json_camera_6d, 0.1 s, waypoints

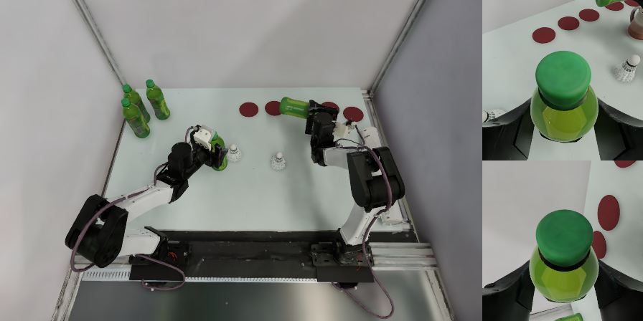R 272 -192 1010, 25 -70 67, 7 70 71, 66. L -84 -53 935, 55 -61 58, 83 46 -30, 66. Camera 939, -2 -51 -86
{"right": {"position": [0.272, -0.192, 1.010], "rotation": [0.965, 0.133, -0.224, 0.068, 0.704, 0.707], "gripper": 0.066}, "left": {"position": [-0.084, -0.053, 0.935], "rotation": [0.079, -0.646, -0.759, 0.834, 0.460, -0.304], "gripper": 0.066}}

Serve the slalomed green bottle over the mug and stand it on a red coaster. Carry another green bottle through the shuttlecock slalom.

{"right": {"position": [0.281, -0.193, 1.004], "rotation": [0.912, 0.406, 0.062, -0.309, 0.576, 0.757], "gripper": 0.024}, "left": {"position": [-0.048, -0.031, 0.922], "rotation": [0.109, -0.642, -0.759, 0.787, 0.522, -0.329], "gripper": 0.024}}
